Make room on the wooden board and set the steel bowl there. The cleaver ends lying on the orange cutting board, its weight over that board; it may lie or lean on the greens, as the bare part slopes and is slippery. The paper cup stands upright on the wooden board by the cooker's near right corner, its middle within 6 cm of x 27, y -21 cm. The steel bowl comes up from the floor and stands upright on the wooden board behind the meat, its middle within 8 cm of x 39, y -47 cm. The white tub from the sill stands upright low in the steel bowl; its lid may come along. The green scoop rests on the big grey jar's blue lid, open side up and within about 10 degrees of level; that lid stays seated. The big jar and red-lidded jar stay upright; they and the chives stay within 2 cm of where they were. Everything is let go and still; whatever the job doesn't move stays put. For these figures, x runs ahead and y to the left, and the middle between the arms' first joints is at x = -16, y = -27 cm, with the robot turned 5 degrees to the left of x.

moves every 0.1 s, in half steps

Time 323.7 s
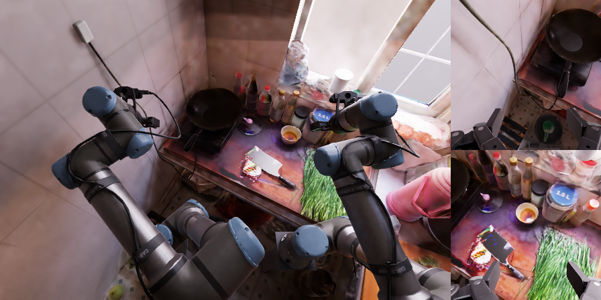C557 R598669388502588547600499499088 L424667390501588548600500499088

R488524510496496499500
R458590533486484494500
R417682551473470487500
R386762544463456481500
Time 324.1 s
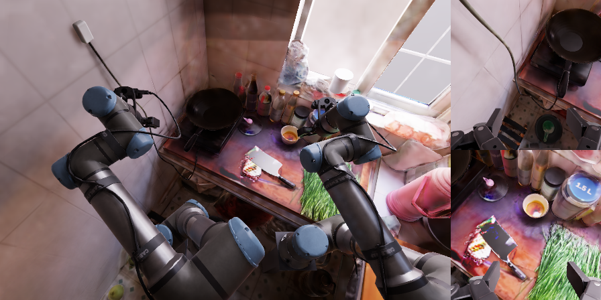C557 R589691394501593537599494512088 L424667390501588548600500499088

R381804507458450479500
R425700493473466485500
R441690463473466485500
R454692441472464483500
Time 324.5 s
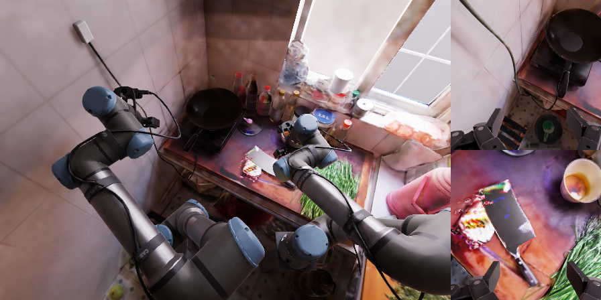C557 R574733392505598518592489538088 L424667390501588548600500499088

R456724413465458481500
R481636435480474487500
R495558468490488495500
R498514492
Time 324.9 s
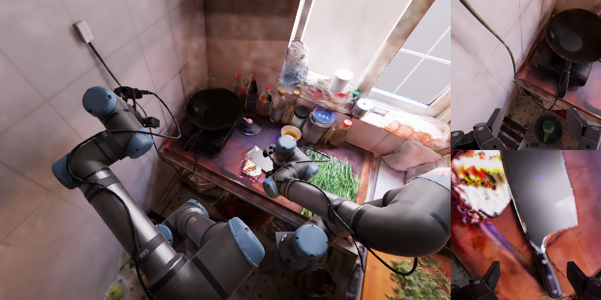C557 R570756382510599507584488553088 L424667390501588548600500499088

hold
hold
hold
R509508502500498500474
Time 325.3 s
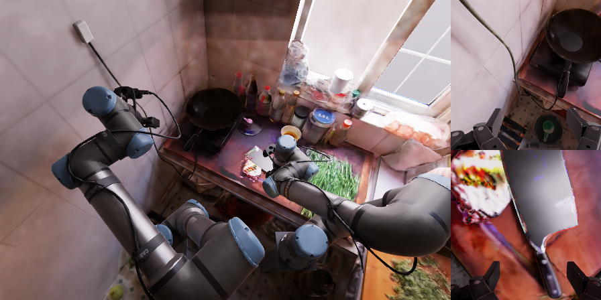C557 R570756382510599507584488553088 L424667390501588548600500499088

R518516503500496500474
R526522505500494500474
R522518504500494500490
R514522504
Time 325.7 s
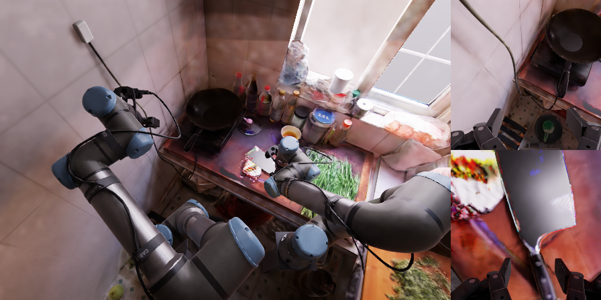C557 R574760383510599507582488556062 L424667390501588548600500499088

R507528502
R505534503
R505532503
R504522501
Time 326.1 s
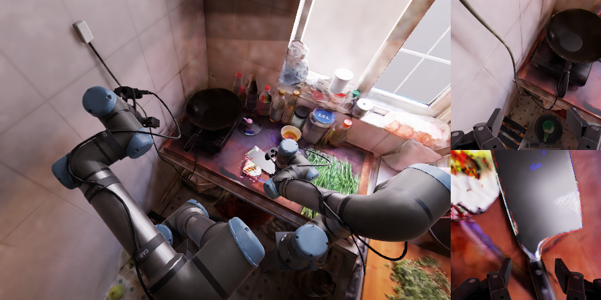C557 R574765383510599507582488556062 L424667390501588548600500499088

R504510499500500500460
R502502499500500500460
R502500501500500500460
R500500500500500500460
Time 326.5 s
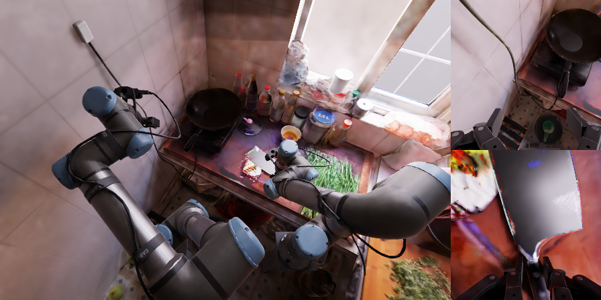C557 R575766383510599507582488556027 L424667390501588548600500499088

R500500500500500500471
R500500500500500500477
R500500500500500500477
R500500500500500500477
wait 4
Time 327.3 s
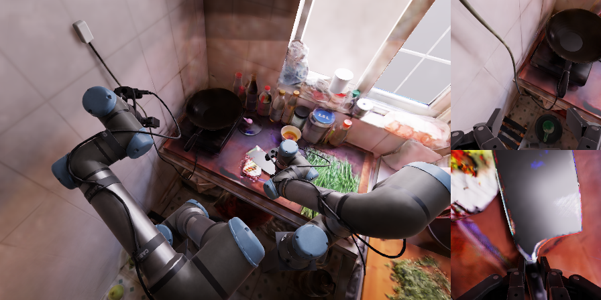C557 R575766383510599507582488556024 L424667390501588548600500499088

R500468500
R498438501
R508398498
R518386491500496500490
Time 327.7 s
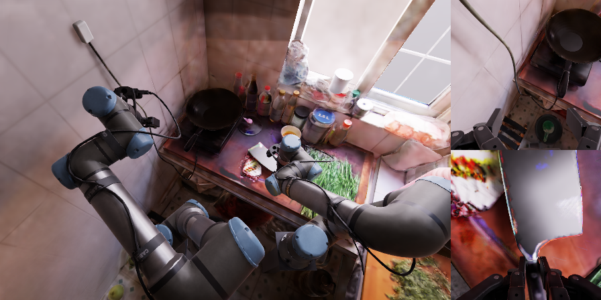C557 R575754382510599506582488557023 L424667390501588548600500499088

R552388477501490502490
R575404466499484502490
R594416458499482502490
R592418459499482502490
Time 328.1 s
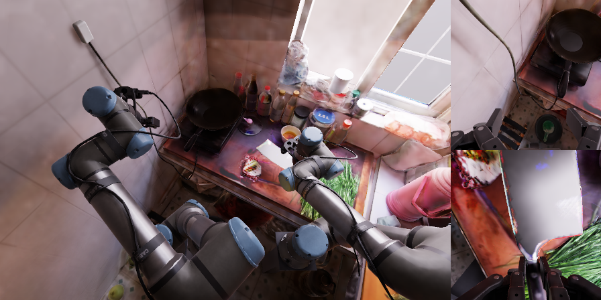C557 R589736376508599506576490564023 L424667390501588548600500499088

R594420458499482502490
R594420458499482504490
R593418456499482502490
R593418454499482502490
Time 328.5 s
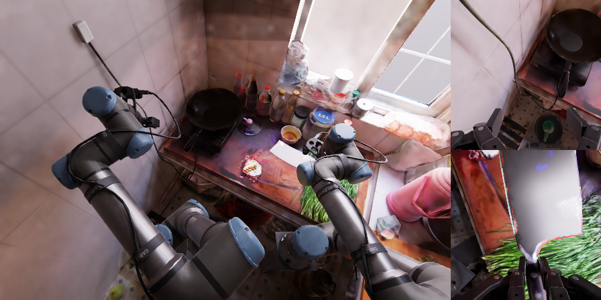C557 R606722368506600506568492573023 L424667390501588548600500499088

R589418449497482503490
R589420447497482503490
R585418442499482502490
R585418440499482502490
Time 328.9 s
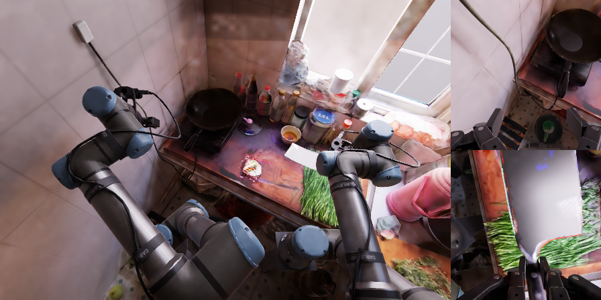C557 R623707358504600504559494580023 L424667390501588548600500499088

R581418435499482502490
R579418433498482501490
R575420430498480501490
R574420426498480501490
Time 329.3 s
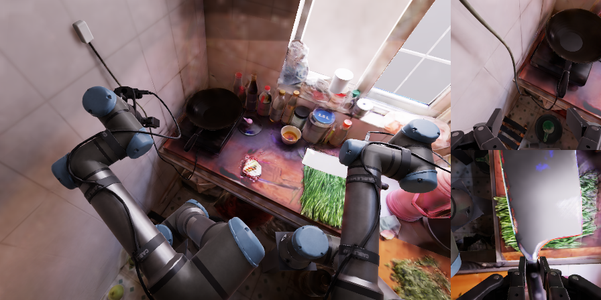C557 R637692345502600503549496587022 L424667390501588548600500499088

R571420423497480503490
R566420420498482501490
R564420421498482501490
R566420418498482501490
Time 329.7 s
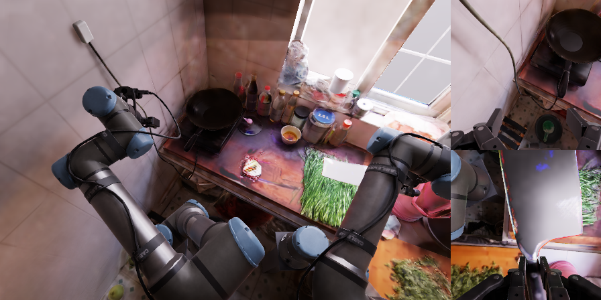C557 R650677330501600502538498592022 L424667390501588548600500499088

R566420418496482501490
R566422418496482501490
R555436432498484501490
R546446443498486501490
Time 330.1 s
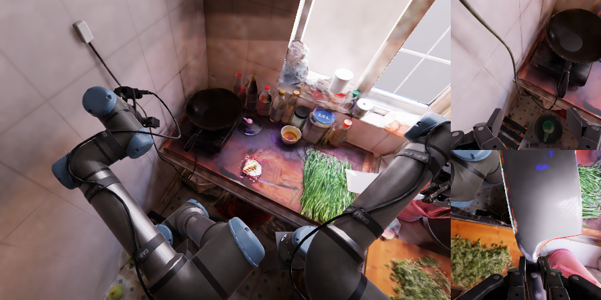C557 R661664316500600500528500596022 L424667390501588548600500499088

R523472470500492500490
R511486486
hold
hold
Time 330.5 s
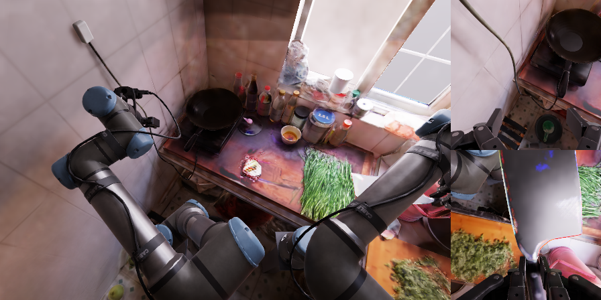C557 R663661314500600500525500597022 L424667390501588548600500499088

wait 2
R506504498500502500490
R521518494499508498490
R544540485501518496490
R565564473502528493490
R579582458502534491490
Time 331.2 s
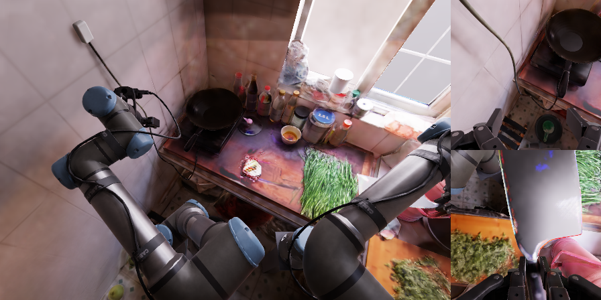C557 R672669310504600501537498593022 L424667390501588548600500499088

R588598439501540489490
R591612419502546487490
R585624398502550487490
R574630381502552487490
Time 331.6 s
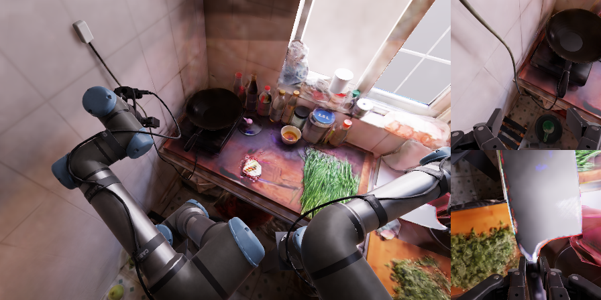C557 R688690295512599500562492578022 L424667390501588548600500499088

R557632367502554487490
R538630358502554485490
R518624353500552485490
R500616356498548486490
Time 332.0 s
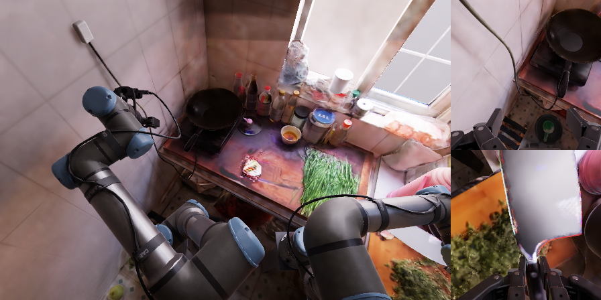C557 R694713269521598496583484553022 L424667390501588548600500499088

R484604367499546488490
R473590385499540490490
R468572405500534492490
R471552429500524494490
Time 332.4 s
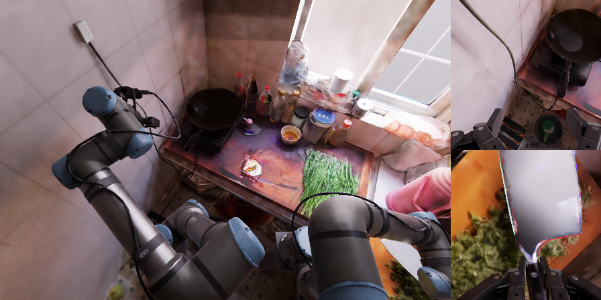C557 R690729249526596489592479532022 L424667390501588548600500499088

R479532458499514496490
R491514482499506498490
R496506495
hold
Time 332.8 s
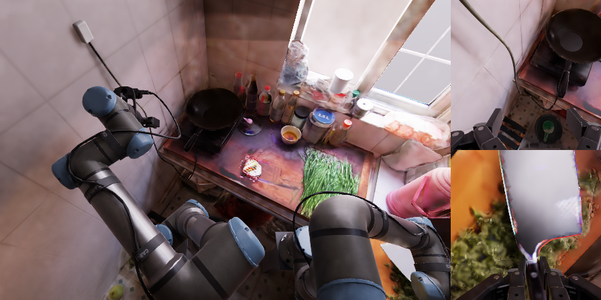C557 R688731245527596488593478528022 L424667390501588548600500499088

hold
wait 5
R499508498500516500490
R499518496500532500490
R498526494500544500490
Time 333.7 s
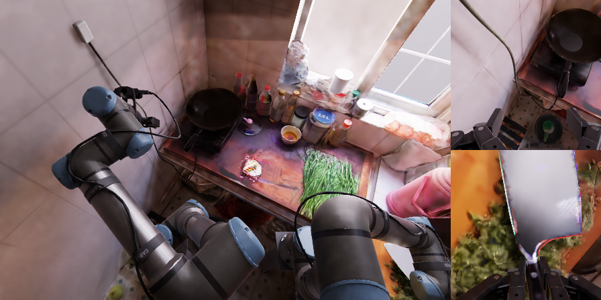C557 R688734244525596485596477515022 L424667390501588548600500499088

R498526494500542500490
R498526494500542500490
R499524496500542500490
R499524498500528500490
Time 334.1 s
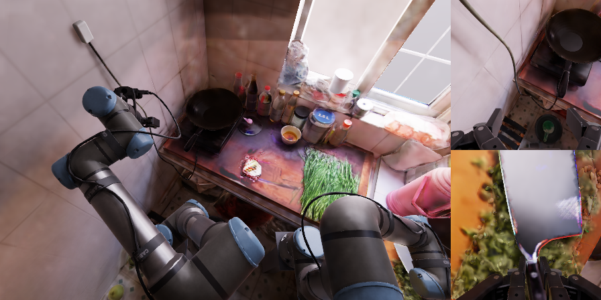C557 R687738243520596479597477489022 L424667390501588548600500499088

R500522500500512500490
R502514499500500500531
R500506500500500500531
R500500500500500500531
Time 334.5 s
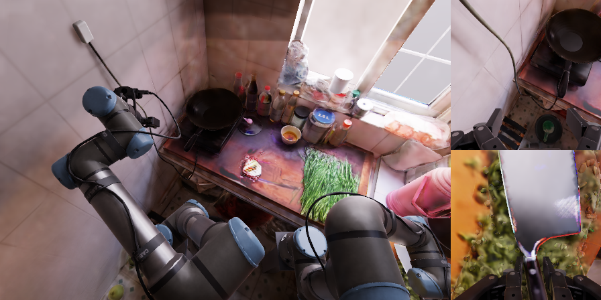C557 R687741243519596478596477487037 L424667390501588548600500499088

R500498500498500501522
R500498500498500501509
hold
hold
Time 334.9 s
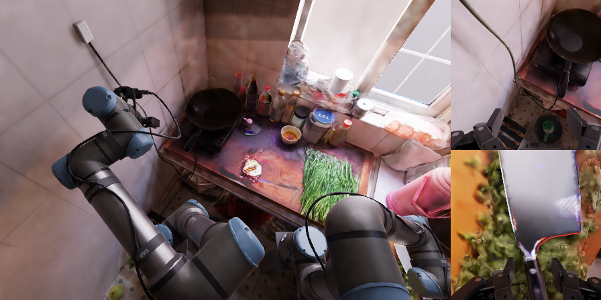C557 R687741243519596478597478487053 L424667390501588548600500499088

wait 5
R498472507
R498444513
R497416538508500500500
R496410559515502502500
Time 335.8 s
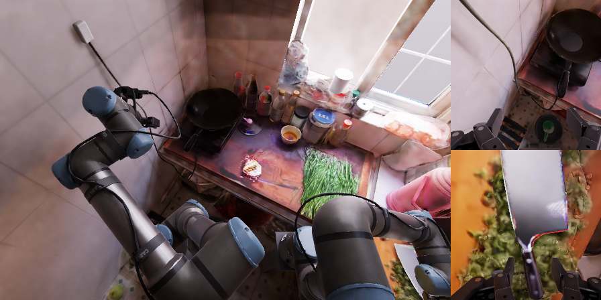C557 R687730247519596480597478486053 L424667390501588548600500499088

R498412586522502504500
R501420596524504503500
R502426601526504503500
R502426601526504503500
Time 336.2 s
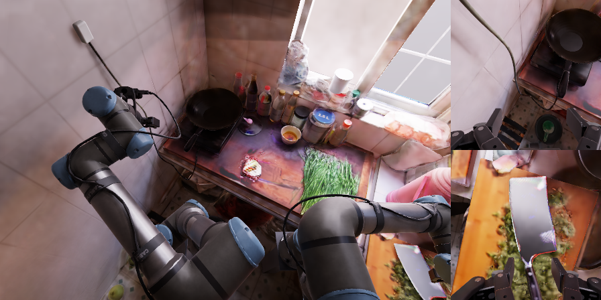C557 R687715265517598495597483481053 L424667390501588548600500499088

R500426602526504505500
R500426602526504505500
R500426600526504505500
R502426601526502503500
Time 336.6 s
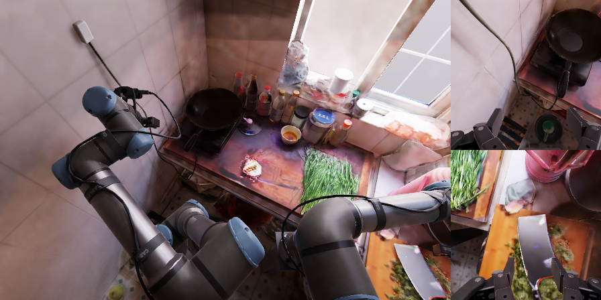C557 R687701283514598511597489476053 L424667390501588548600500499088

R502426601526504503500
R502426601526504503500
R500426600526504505500
R499428598526502505500
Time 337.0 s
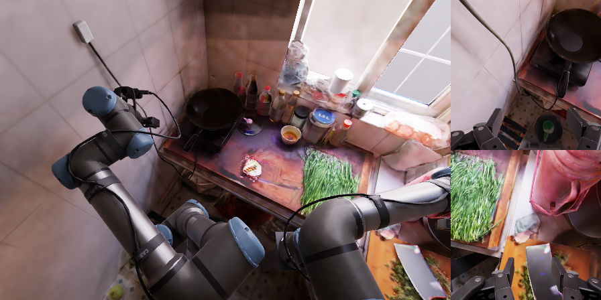C557 R687687302512595527596496473053 L424667390501588548600500499088

R501440583522502504500
R501452568516502504500
R502476537509502502500
R501492516
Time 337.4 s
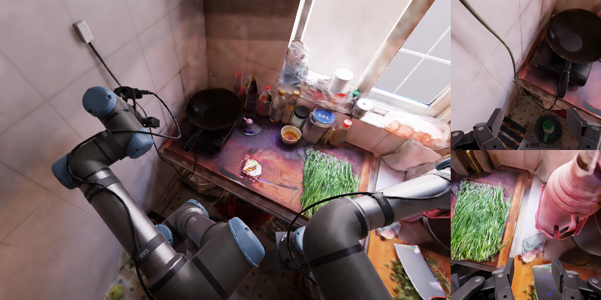C557 R687679313511593536596500471053 L424667390501588548600500499088

hold
hold
hold
R501502510
R500498544503498497500
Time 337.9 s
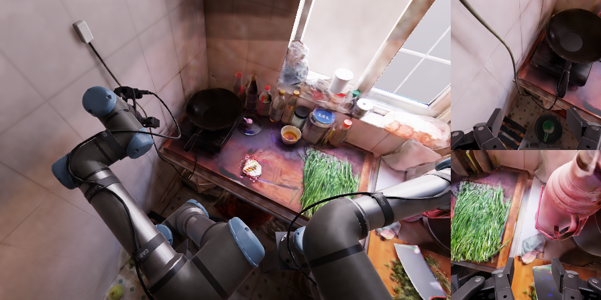C557 R687679314511592536596500471053 L424667390501588548600500499088

R498496594508496491500
R489492641513494486500
R472486677518492484500
R447480699525490484500
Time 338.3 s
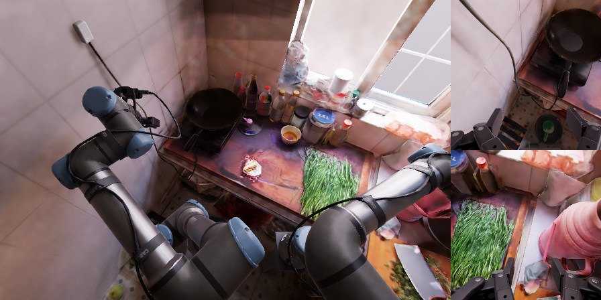C557 R684677340517587545597494475053 L424667390501588548600500499088

R420474706530488489500
R396470701533486492500
R378468683535484498500
R371468656534484503500
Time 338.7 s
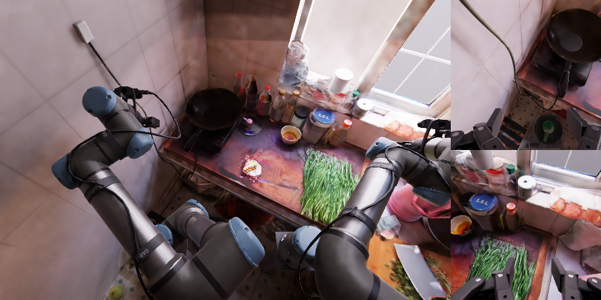C557 R665672376516575564598494482053 L424667390501588548600500499088

R378472623531486506500
R398476588523490506500
R433486551514494504500
R471494521507496502500
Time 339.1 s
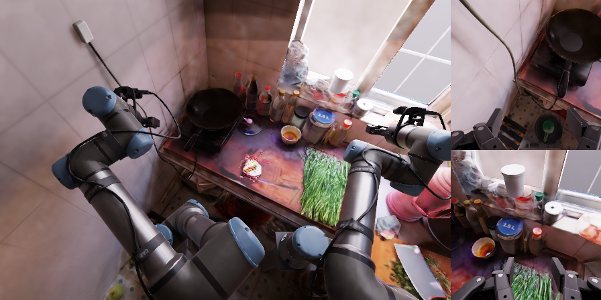C557 R649668391509566575599500488053 L424667390501588548600500499088

R493500504
hold
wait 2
L501500504500502500500
L506498519499508502500
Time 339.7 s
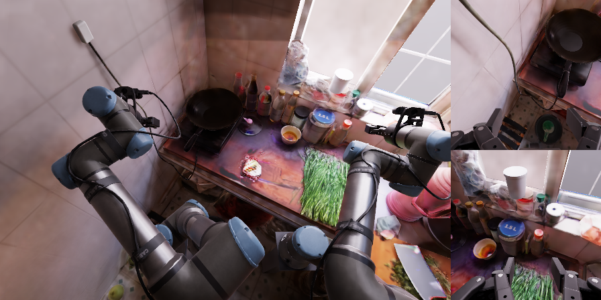C557 R648668391509565575599500489053 L424667391501588548600500498088

L514498542495520506500
L523498566494530508500
L536502589493540510500
L555510611491546513500
